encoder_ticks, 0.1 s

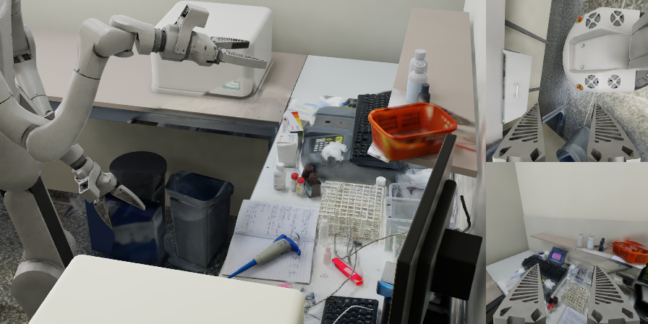R joints -64 -6 -12 -137 40 -79 -29, 418 -41 521, 92 29 -28, 30 -95 0, 119. L joints 102 38 54 -87 35 36 4, 15 223 -164, 54 -1 -84, -84 0 -54, 119. Base. Camera 358 -1732 1256, 2 85 -53, 100 -2 0
1319,1979,1912,489,2509,1146,1713,119,3214,2481,2662,1063,2450,2462,2092,119,0,0,2048

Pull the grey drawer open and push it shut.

1319,1980,1912,489,2508,1147,1713,119,3214,2481,2662,1063,2450,2462,2092,119,10,3,2043
